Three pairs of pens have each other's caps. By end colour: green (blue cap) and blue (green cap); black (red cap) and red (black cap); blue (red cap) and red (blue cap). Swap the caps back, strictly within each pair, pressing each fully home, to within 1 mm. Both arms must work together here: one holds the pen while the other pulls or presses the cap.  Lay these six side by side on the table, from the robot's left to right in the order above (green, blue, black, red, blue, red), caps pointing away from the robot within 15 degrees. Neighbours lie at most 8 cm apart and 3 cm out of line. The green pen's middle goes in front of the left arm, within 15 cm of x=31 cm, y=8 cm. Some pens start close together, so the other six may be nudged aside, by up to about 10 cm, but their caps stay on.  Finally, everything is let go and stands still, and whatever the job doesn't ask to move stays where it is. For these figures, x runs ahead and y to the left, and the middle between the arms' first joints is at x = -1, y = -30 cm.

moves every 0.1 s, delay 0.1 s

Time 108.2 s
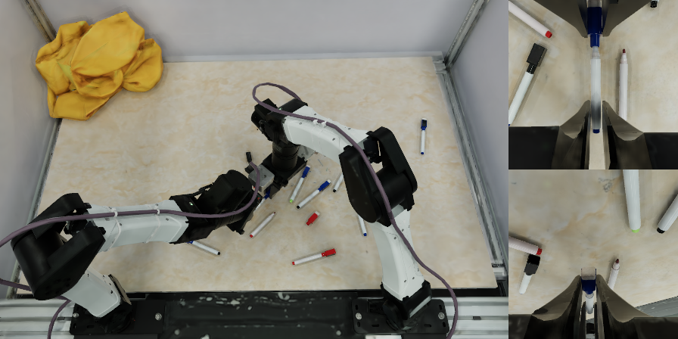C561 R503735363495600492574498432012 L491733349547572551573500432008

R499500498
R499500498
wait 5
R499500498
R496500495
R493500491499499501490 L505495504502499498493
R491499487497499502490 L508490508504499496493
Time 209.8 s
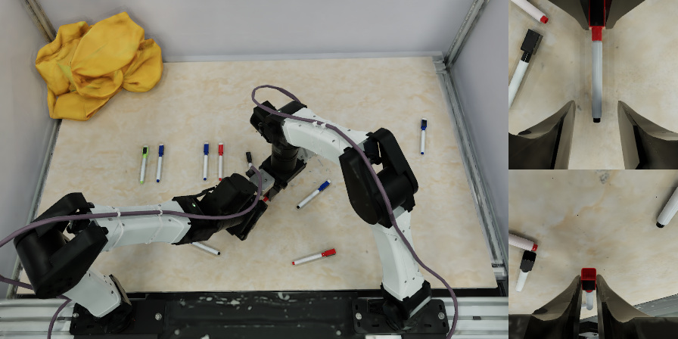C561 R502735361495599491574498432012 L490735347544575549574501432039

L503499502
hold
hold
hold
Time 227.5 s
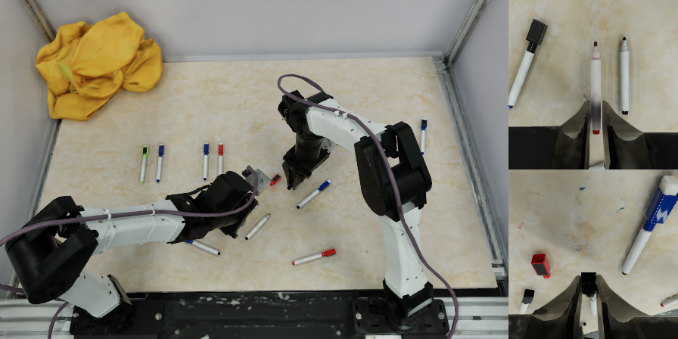C561 R519738370499600493572496430012 L486734346543577547572502431008

R498514499499497505490 L507496503503498495493
R494514500500497505490 L504499501502499497493
R495511500500498504490 L503500500
R497510498499499503490 L502501499
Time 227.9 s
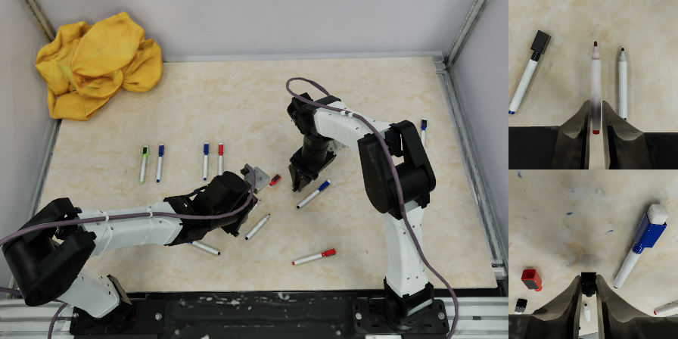C561 R521741370497600493573498432012 L488733347546573550573501431008

R498508497498499502490 L501501498
R498506497498500502490
R498506497497500502490
R498506496497500502490
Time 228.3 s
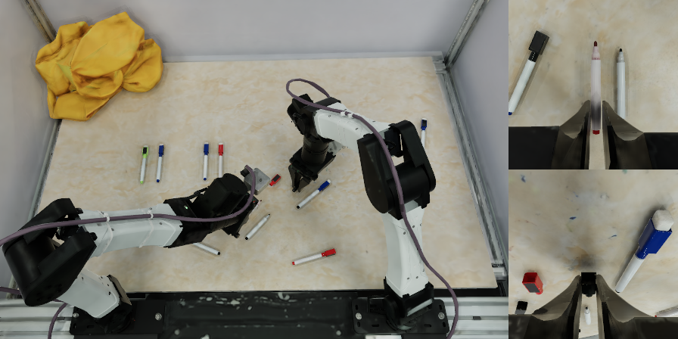C561 R521742370496600494573499432012 L488733347546573551573501432008

R498506496497500502490
R499506496
R500505497
R500504498
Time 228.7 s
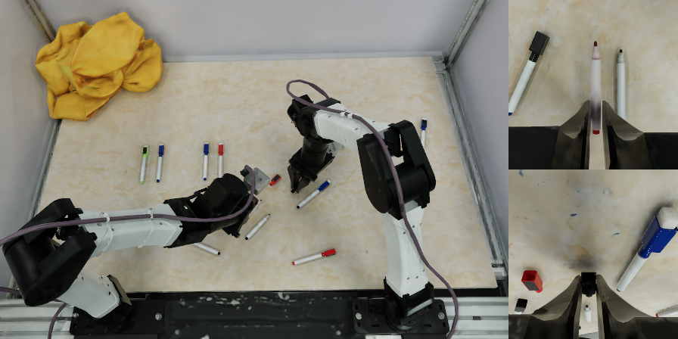C561 R520742370494600493573499432012 L488733347546572551573501432008

R500503499
hold
hold
hold
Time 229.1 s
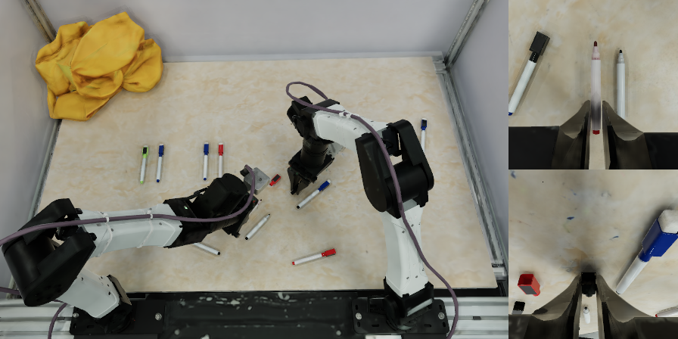C561 R520743369494599491573498432012 L488733347546572551573501432008

hold
R501500501500500499515
R501500501500500499515
R500500501500500500514
R500499501
R500498501
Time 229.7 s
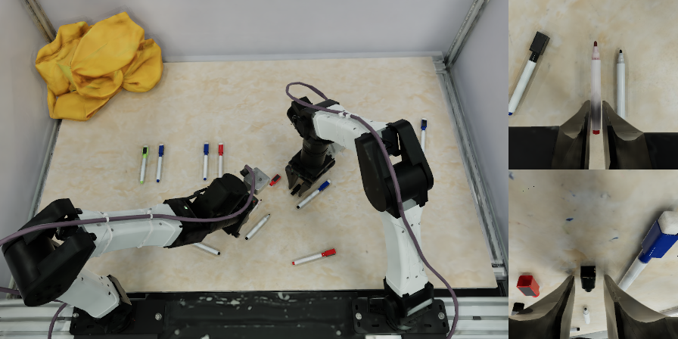C561 R520743369494599491573498432026 L488733347546572551573501432008

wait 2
R500490501
R500481501
R499471502
R499462502
R490467508502500500511
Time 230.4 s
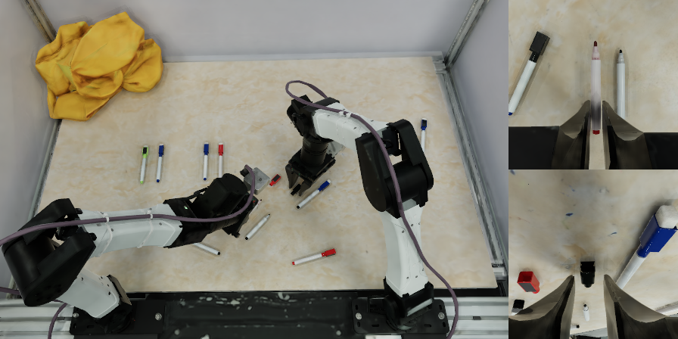C561 R520741369495599490574497432026 L488733347546572551573501432008

R481475513502500500511
R472484519502501500518
R465498519500501500511
R472511510497502498511
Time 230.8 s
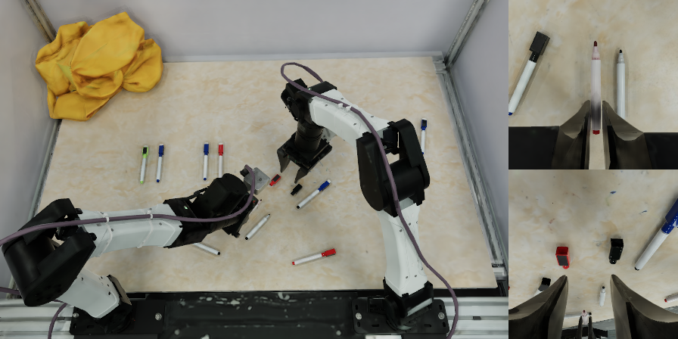C561 R516734375493600495574502433039 L488733347546572551573501432008

R482516503496503498505
R492514499497504498500
R496513500499504499500
R496511501500503500500
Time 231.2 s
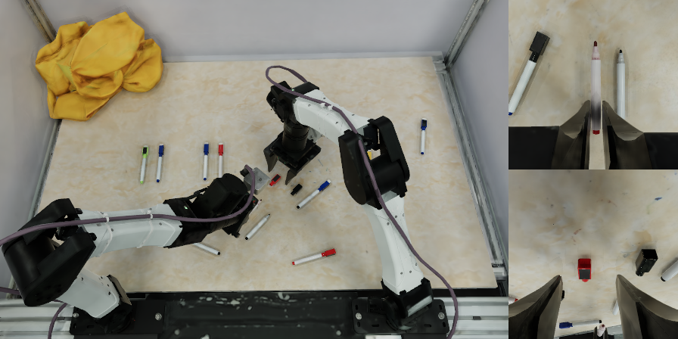C561 R509740378494599492574499433050 L488733347546572551573501432008

R496513501
R497512499
R498510498
R498507498
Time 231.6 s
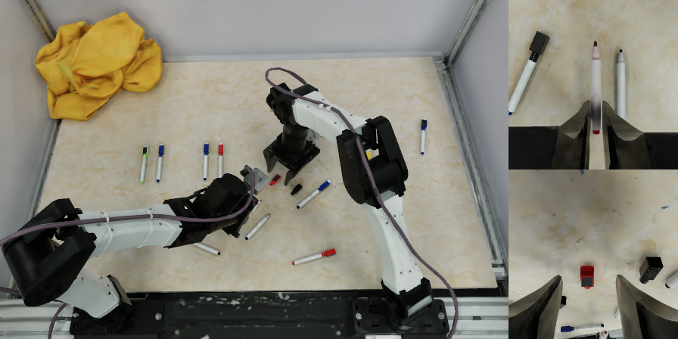C561 R509742378494600492574499433050 L488733347546572551573501432008

R498505498
R498504497
R498504497
R498504497
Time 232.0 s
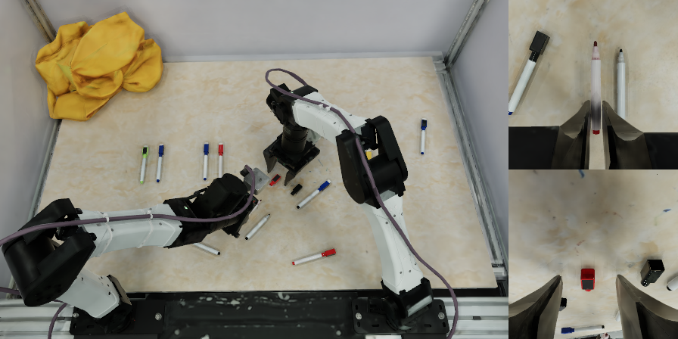C561 R509742378494600492574499433050 L488733347546573551573501432008

R498503498
R498502498
hold
hold
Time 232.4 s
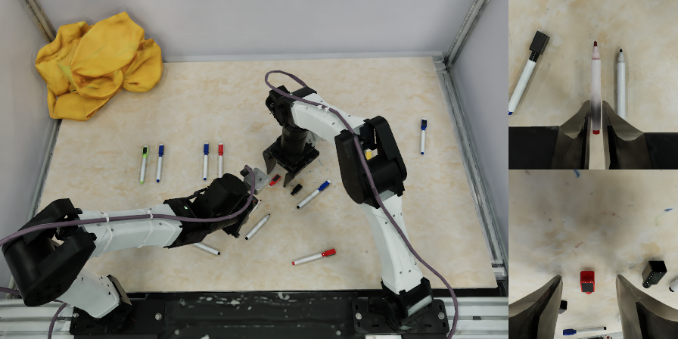C561 R509743378494599492573499431050 L488733347546573551573501432008

hold
hold
hold
R500499500500500500460
R500499500500500500460
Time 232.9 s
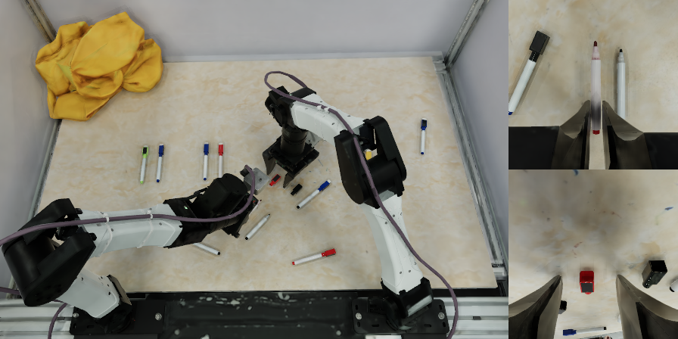C561 R508744377494599492573498431050 L488733347546573551573501432008

R500499500500500500460
R501499500500500500487
R501499500500500500489
R500499500500500500489
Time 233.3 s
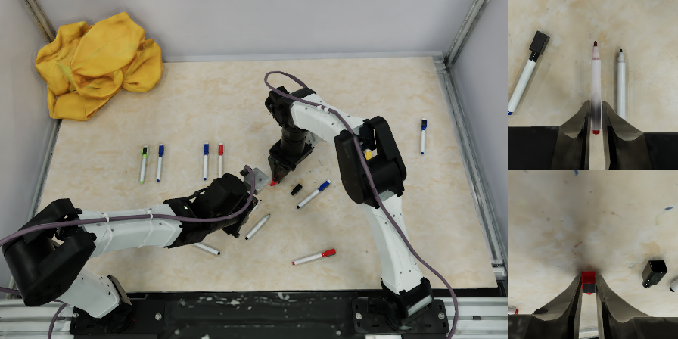C561 R508744377494599492573498431012 L488733347546573551573501432008

R500499500500500500489
R500490500 L505500506
R500481501 L510501511
R500471502 L510500511
R499462503 L510498511
R500467494502501501490 L510493510
R501475484502502501490 L510491509502500497493
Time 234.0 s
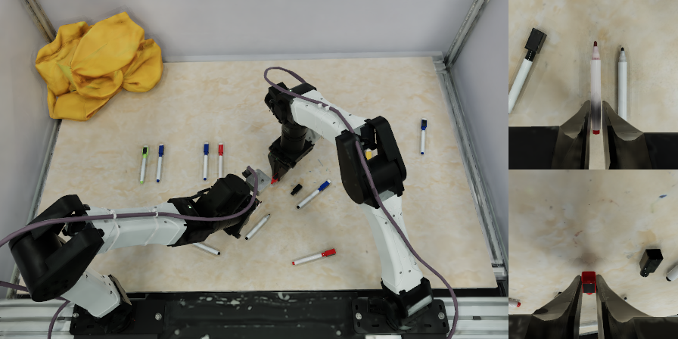C561 R508740378495599491573497431012 L488735347545574550573501432008

R502482474501503501490 L509491509502500497493
R500483474503504501490 L508493508
R495483485505504503490 L505497505
R491484495506503503490 L502499503
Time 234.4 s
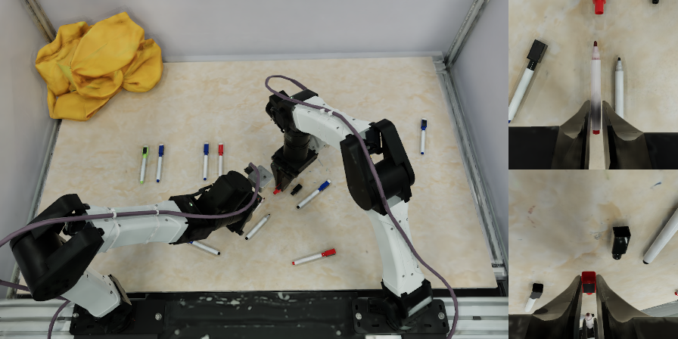C561 R510739368497599486571492430012 L490733348546573551573501432008

R489485501506502504490 L501499502
R489486501505502503490 L501498502
R492487501504501503490 L501498502
R495486501504501503490 L501499501
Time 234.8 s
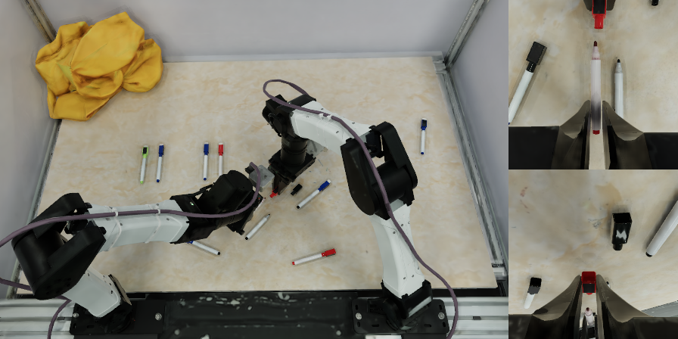C561 R508738366496599489570494429012 L491733349546573551573501432008

R497485503504501503490
R498485503504501502490
R497484504504501502490
R497484504505501503490
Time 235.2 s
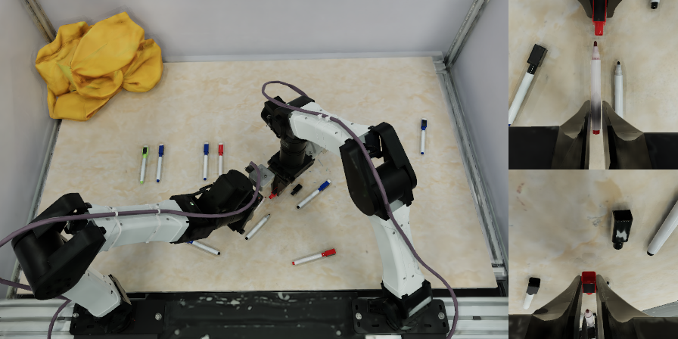C561 R508738366496599489570494429012 L491733349547572551573501432008

R497485504504500503490
R498490502503500502490
R499497501
R500503499
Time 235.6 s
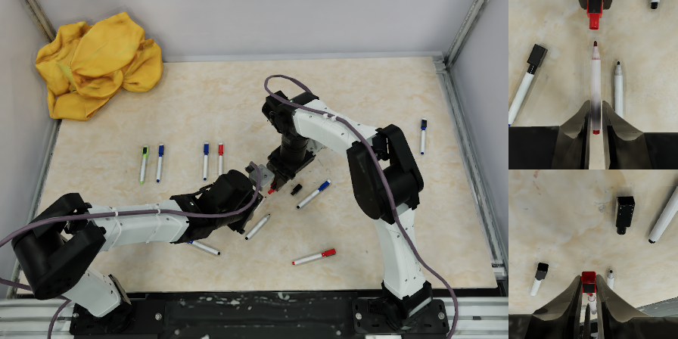C561 R507734367494600493570499428012 L491733349547572551573501432008

R500504499
R500504499
R500505497
R498506496499499499490
R499506496
R499506497
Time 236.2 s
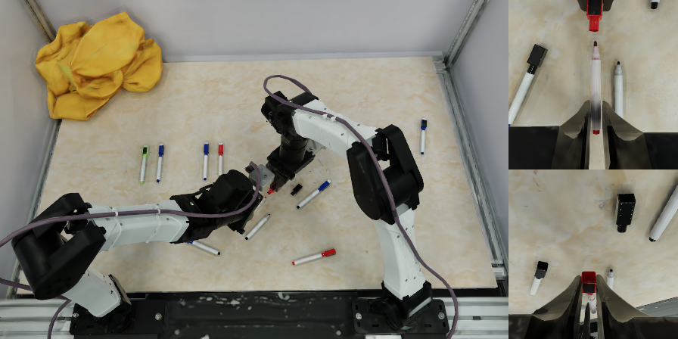C561 R507734366494600493570499429012 L491733349547572551573501432008

R501505498
R501505499
R502505499
R502505499
R501505499
R501504500
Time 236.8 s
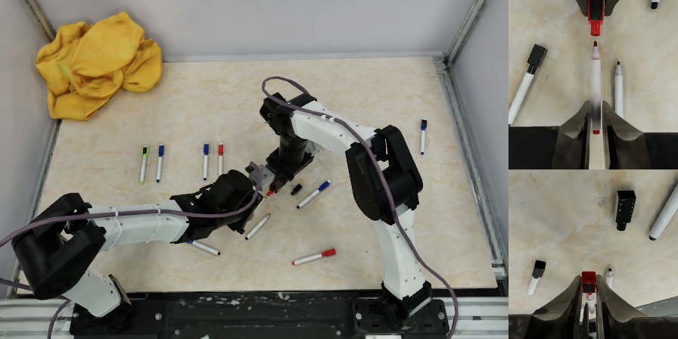C561 R506734366494600492571499429012 L491733349547572551573501432008

R501504501
R501503500
R501503500
R501503500
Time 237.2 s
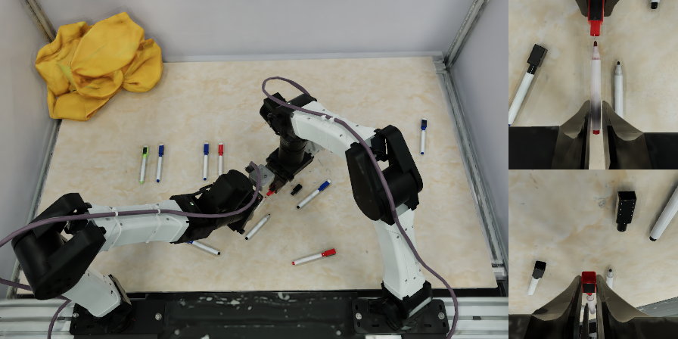C561 R506734366494600492571499429012 L491733349547572551573501432008

R499503499
R498503497499499500490
R495502496500498500490
R493501494500497500490
R492500493500496500490
R493500493500497500490
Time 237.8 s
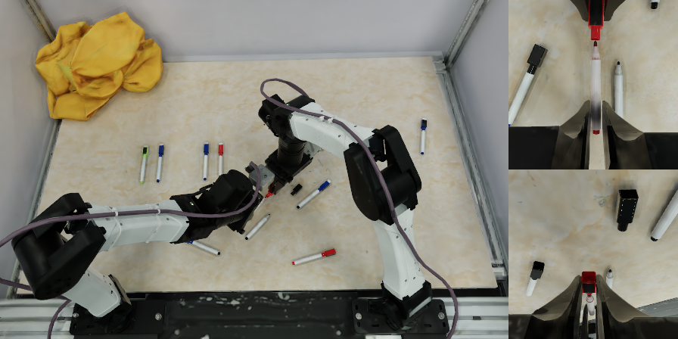C561 R505735365494600492571499430012 L491733349547572551573501432008

R495500495
R496500496
R496500496
R496500496
R497500496
R497500496
R497499496
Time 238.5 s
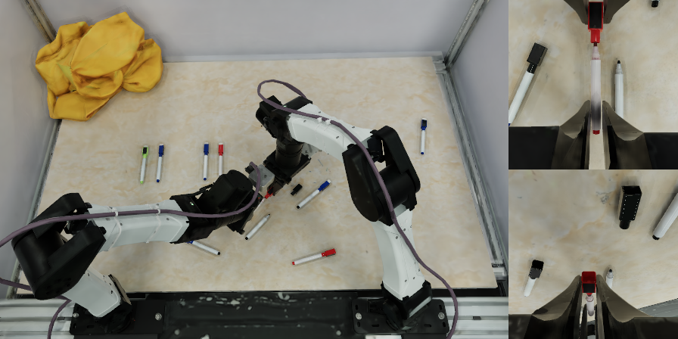C561 R505735365495600493572499431012 L491733349547573551573501432008

R497500496
R497499497
R498499497
R498499497
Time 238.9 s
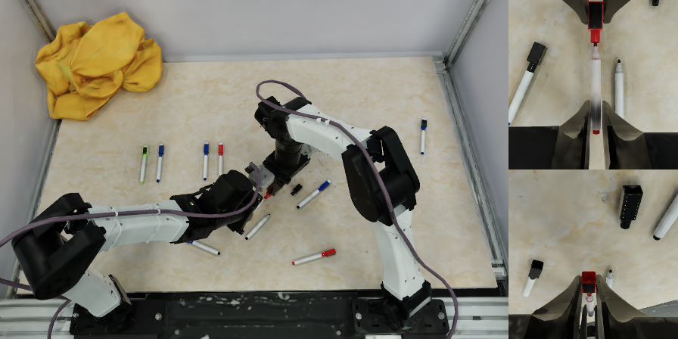C561 R505735365496600494573499431012 L490733349546573551573501432008

R497499498
R497499498
R497499498
R497499498
R498499498
R498499498
R498499498
R498499498
R498499498
R498499498
R498499499
R498499499
R498499499
R498499499
R498498499
R499497499
R499496499
R499495499
R499495499
R506497505
R506497505
R506497505
R506497505
R505497505
R505497505
R505497505
R505497505
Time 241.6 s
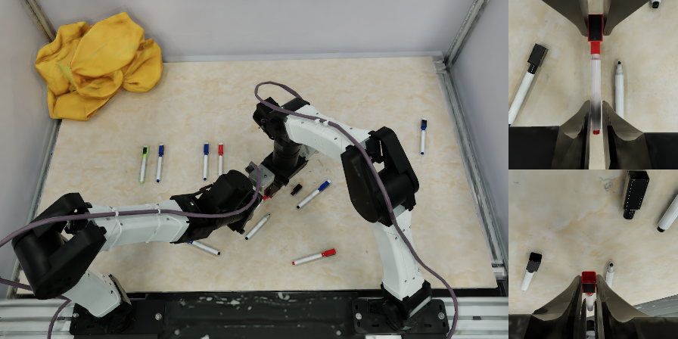C561 R503735363494599491573499432012 L491733349547572551573501432008

R504498504
R503498504
R503499503 L498501499
R503499503 L498501499
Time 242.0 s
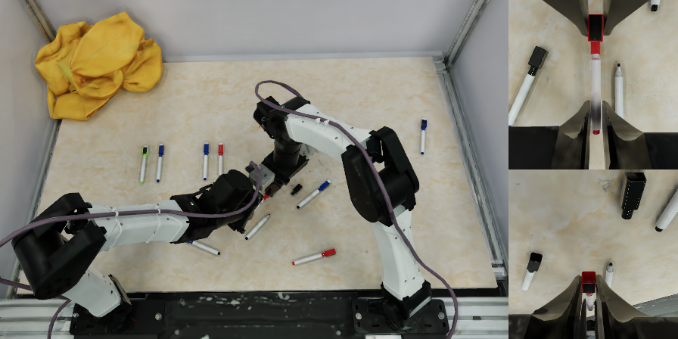C561 R504734363494599491573498432012 L491733349547572552573501432008

R502500503 L498501498
R502500503 L498501498
R502500502 L498501498
R501500502 L498501498
L498501498
L498501498
L498501499
L498501499
L498501499
L498501499
L498501499
L498501499
R498499498 L498501499
R495499496 L499501499
R493499492499499501490 L503496503501500499493
R490498488497499502490 L507491507503500497493
R487498484495498504490 L511486510505499494493
R486498481494498505490 L515481514507499492493
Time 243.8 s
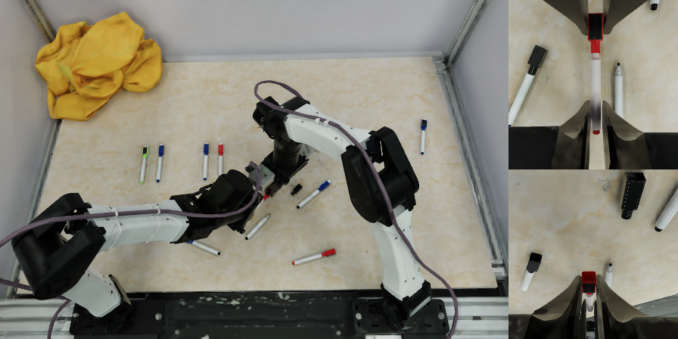C561 R504734363495600492573498432012 L491733349547572551573501432008

R483497477492497507490 L518476518509499489493
R480497473490497508490 L522471521512499486493
R480497474490497508490 L522471521512499487493
R481497474490497508490 L522472521511499487493
R482497475492497506490 L521473520509498489493
R483497477494497504490 L520475518507498491493
R483497477494497504490 L520475518507498491493
R483497477494497504490 L520474519507498491493
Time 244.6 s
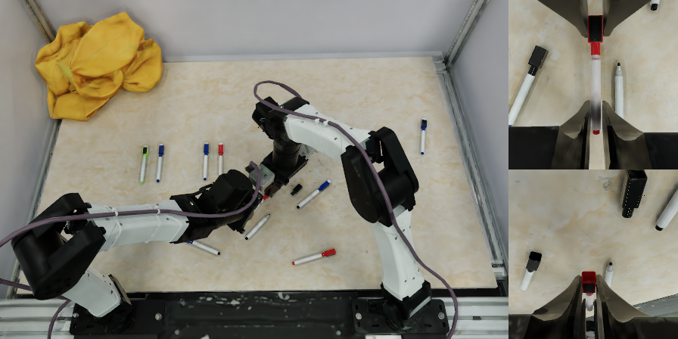C561 R503734363494599492574498432012 L491733349547572551573501432008

R485497478494498504490 L520475519507498491493
R486497480494499504490 L521475519507498490493
R487497480494499504490 L521475519508498490493
R487497480494499504490 L521475519508498490493
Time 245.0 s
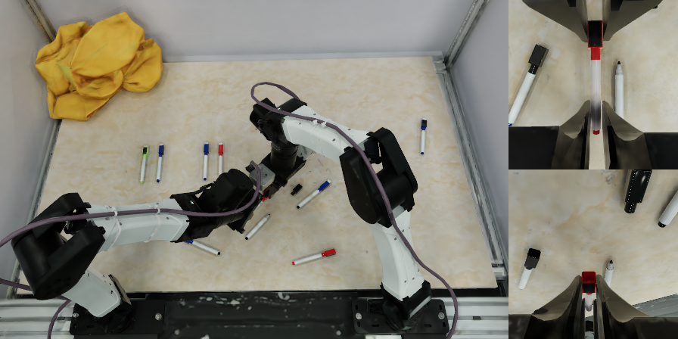C561 R502734362495600492574498433012 L491733349546573551573501432008

R487497481494499504490 L521475519508498490493
R488497481494499504490 L521475519508498489493
R488497481494499504490 L521476519508498489493
R488497481494499504490 L521476519508498489493
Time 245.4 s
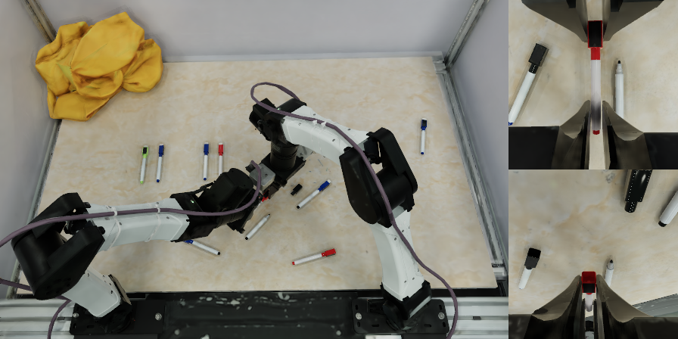C561 R502734362495600492574498433012 L491732349546573550573501432008

R493498488496500503490 L514484513506499492493
R499499496498501502490 L508493506504499495493
R503499501500502500490 L503498502502500498493
R507500506501503499490 L499503498499500500493
R506499506 L499503498
R506499506 L499503499
R505499505501502499523 L499503499
R505499504501502499523 L499503499
R505499504501502499521 L499503498
R505499504 L499503498
R504499504 L500503498
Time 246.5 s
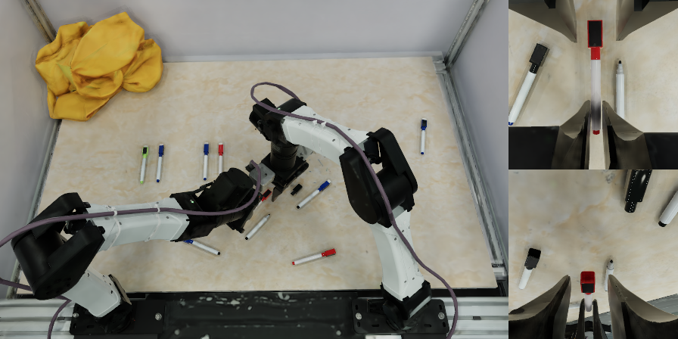C561 R502734362495600492574498433034 L490732349546573550573501432008

R504499504 L499503498
R503499503 L499503498
R507495508501501500510 L495503494
R511490512501501500510 L490503489
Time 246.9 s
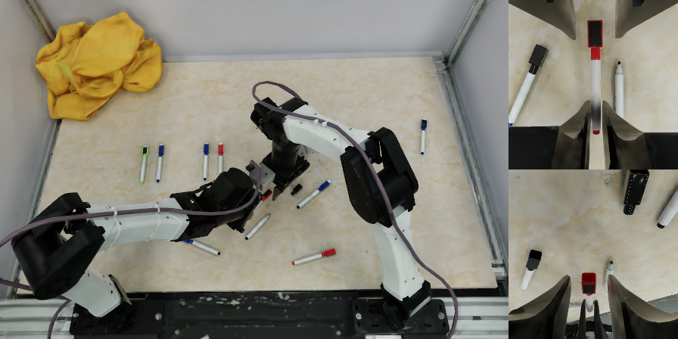C561 R503734363495600492573499432035 L491732349546573550573501432008

R516483517501500500507 L484503483
R518476521 L482500479
R524488516501493500500 L476492497500493500493
R530504509500488500500 L471486514500487501493
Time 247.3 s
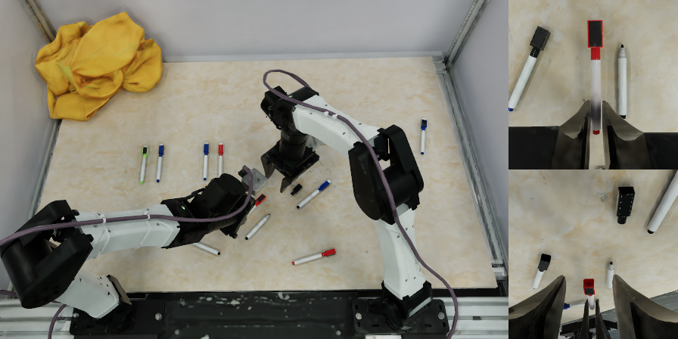C561 R507729368494600493570500429044 L486732346547573550573500432008

R536520501498484499494 L458484536499477502493
R539528499498482499494 L446485551498469503493
R526523499499484500500 L442486561499464503493
R511514502502487501500 L442488565500462502493
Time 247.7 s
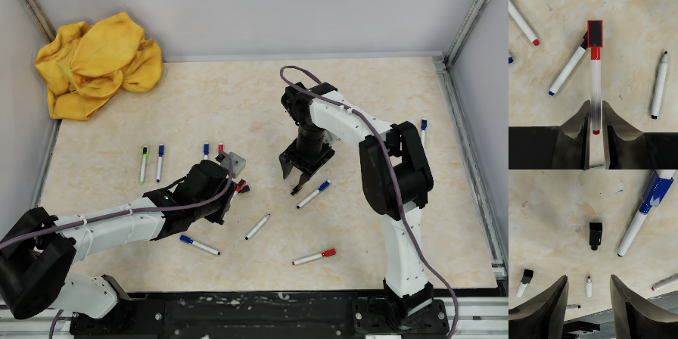C561 R518732369496599490575497434039 L477729353538573557583499445008

R500507503503490501500 L442500563499463503493
R497506502502493501500 L441512561497463503493
R498506500501494500500 L451518550497469503493
R497506500501495500500 L463517542499475502493
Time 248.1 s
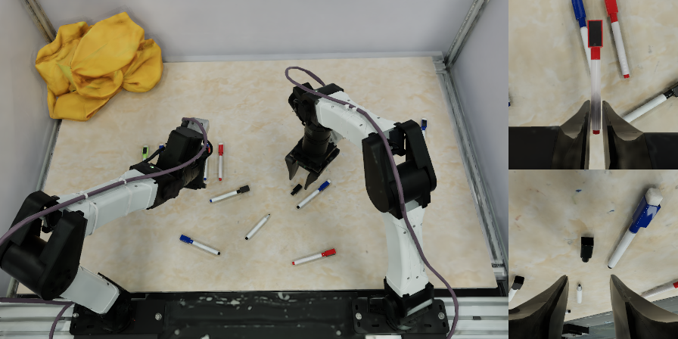C561 R521734370495599490579498439038 L457729376511574567599500483008

R497506500501496500500 L481512528502484501493
R498506499 L492508521505490500493
R499505498 L499506516506494499493
R500504498 L500509513506496499493
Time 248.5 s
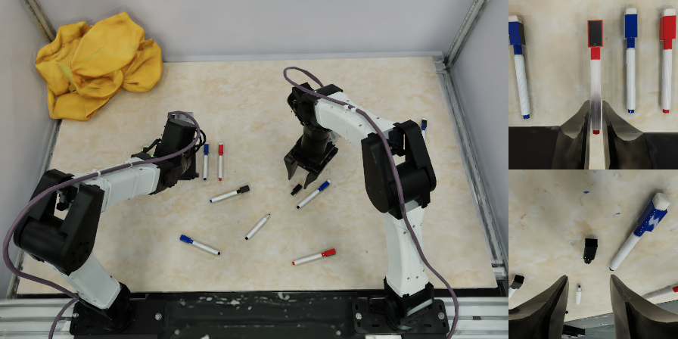C561 R521734370495599491581499442038 L451734383501575567600500498008

R501503499 L498516507503497501493
R501503499 L495523501500497502493
R501502499 L493523496498497503493
R501502499 L492520494497497504493
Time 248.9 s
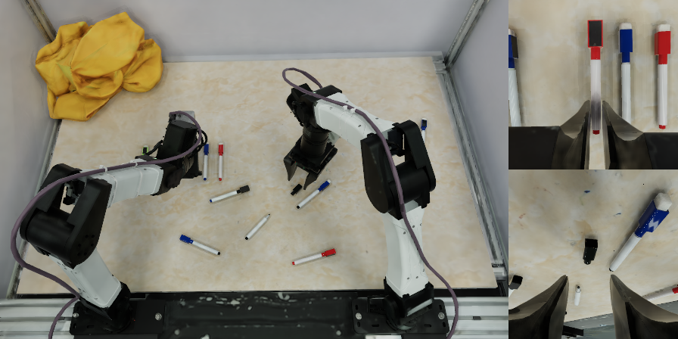C561 R521735370495599491582499442038 L452737385502572569600499499008

L493514495498497503493
L493510496498497503493
L493509496498497503493
L493509496498497503493
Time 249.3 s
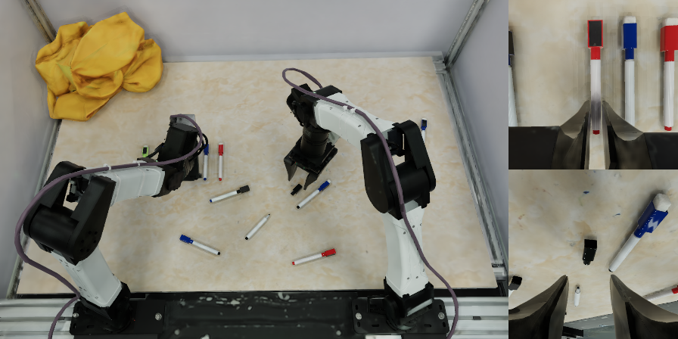C561 R521735370495600491582499442038 L452739385502573569600499499008

L493509496498497503493
L493509496498497503493
L494509496498497503493
L495506497498498502493
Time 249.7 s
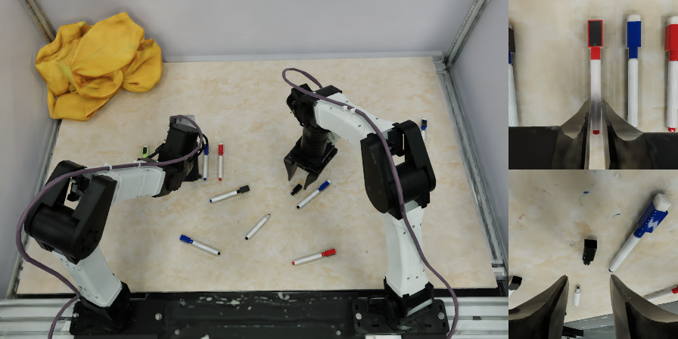C561 R521735370495600491582499442038 L451740385500573568600500500008

L497503498
hold
hold
hold
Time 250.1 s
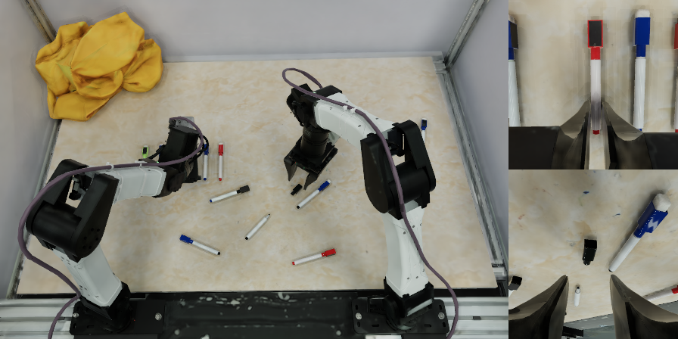C561 R521735370495600491582499442038 L450741384498574568600501502008

hold
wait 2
L500500499500500500519
L500500499500500500519
L500500500500500500517
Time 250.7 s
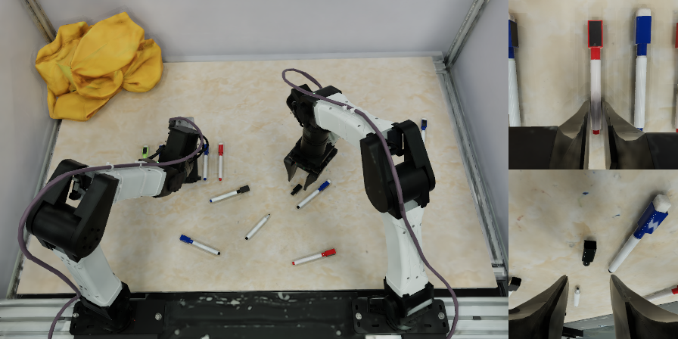C561 R521735370495599491582499442038 L450741384498574567600502502009

L501499500
hold
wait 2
R500505500500506500500 L501490501
R500509500500511500500 L501481501
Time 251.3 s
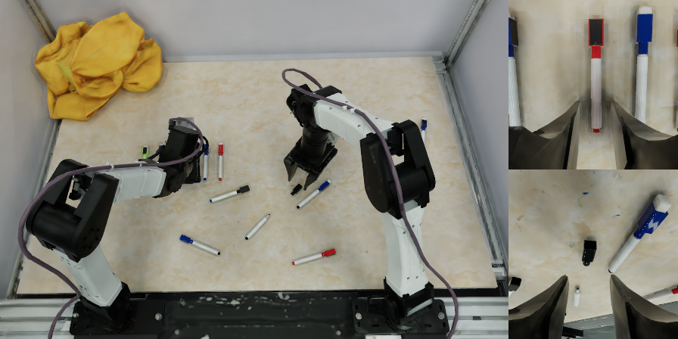C561 R521735370495599491582499442038 L450742384498574567600502502026

R500517500500512500500 L501471501
R499521502501511501500 L502461504
R498520505502508501500 L515457497503506499506
R498519506502505502500 L527460488504511498506
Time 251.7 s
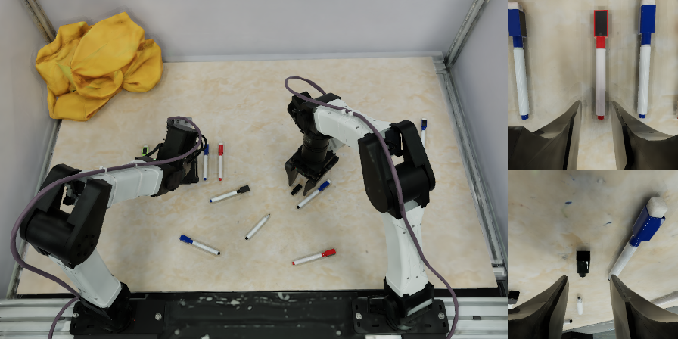C561 R521739368496599490577496436038 L449739381496576565600503502026

R499513506502503502500 L541468469503520499509
R499507506502502502500 L554473456502526499505
R500502505 L558484445500531500509
R500500504 L559494440498533501506
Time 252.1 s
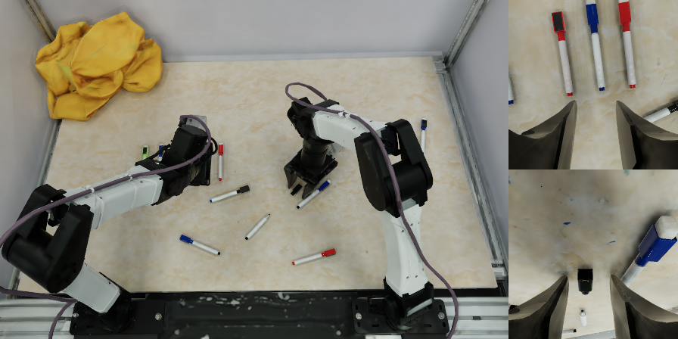C561 R521744369496599491575497434038 L458728376507573568599501489035

R500500503 L558501439498533501510
R501500502 L559505438498533501506
L556509441499532500508
L555511446500531499505
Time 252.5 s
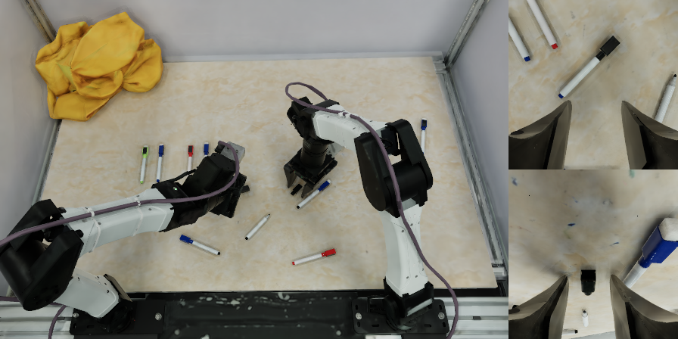C561 R521744369495600492574498433038 L479728355529574561589502455047

L544513460501524498505
L537514473501519497500
L526514488502512496500
L519512496502508495500
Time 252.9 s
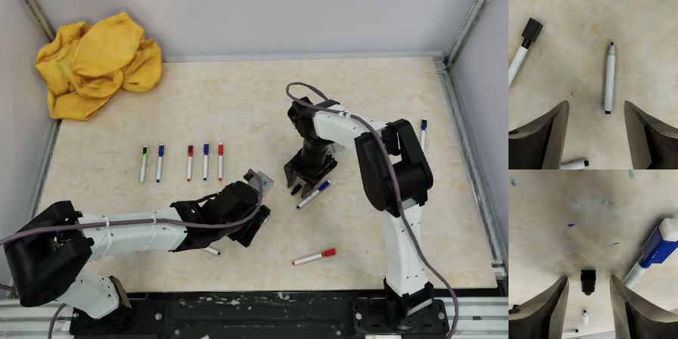C561 R521744369494599491574498433038 L490732342541575552577502437051

L516511500503505495500
L515511500503505495500
L512513499502505496500
L509515498501505497500
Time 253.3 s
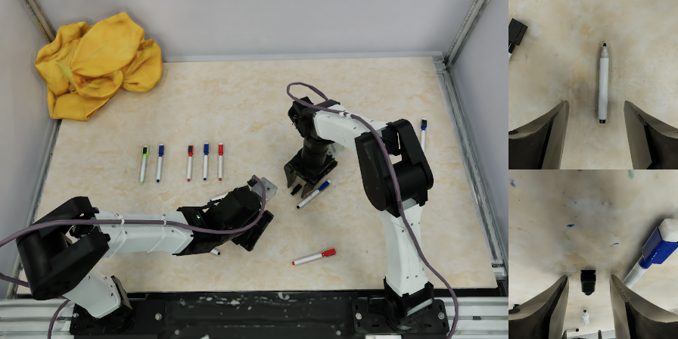C561 R521744369494599491574499433038 L491737342543574552576502435051

L507512497500505499500
L507509496500505499500
L507504497500504499500
L507501497500504498500
